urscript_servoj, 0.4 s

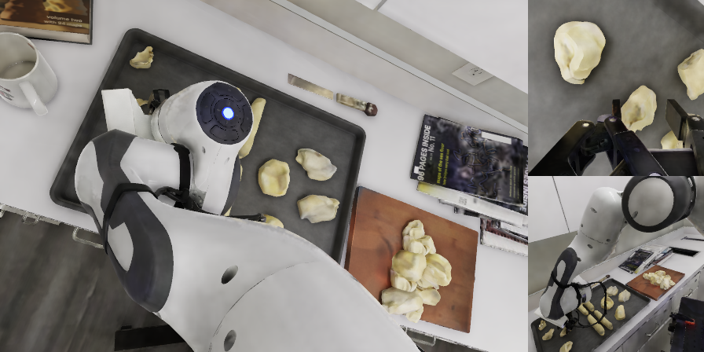R joints 18 41 -2 -107 28 163 70, 673 184 49, 24 20 -95, 95 14 27, 48. Camera 449 200 724, 19 -32 -93, -7 -95 32
servoj([0.3091, 0.7151, -0.0402, -1.8665, 0.4883, 2.8372, 1.2196])
rq_move(117)

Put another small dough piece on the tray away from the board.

servoj([0.2484, 0.5144, -0.0312, -2.0560, 0.4951, 2.8157, 1.1222])
rq_move(71)
